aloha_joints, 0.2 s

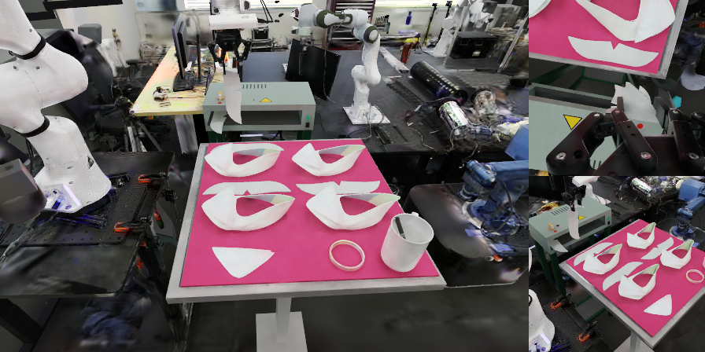R joints -40 3 75 -120 -2 120 -65, 452 303 299, 0 -1 -100, -98 -17 0, 43. Camera 531 -680 632, 2 78 -63, 100 -4 0
[-0.701, 0.046, 1.306, -2.094, -0.043, 2.090, -1.138, 0.48]

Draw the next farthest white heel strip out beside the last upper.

[-0.631, 0.192, 1.244, -2.031, -0.221, 2.100, -0.903, 0.03]
